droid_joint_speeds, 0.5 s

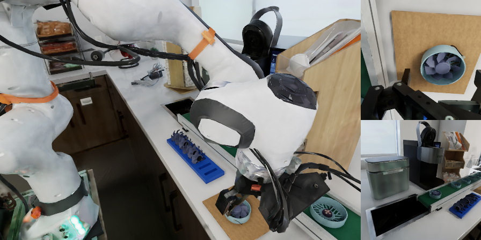R joints -34 8 -12 -131 19 129 -148, 370 -314 46, 6 28 -96, -100 5 -5, 83. Camera 95 -566 488, 41 77 -48, 85 -52 -10

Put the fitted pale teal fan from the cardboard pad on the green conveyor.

[0.01, 0.00, 0.00, 0.00, -0.01, 0.00, 0.01, 0.02]
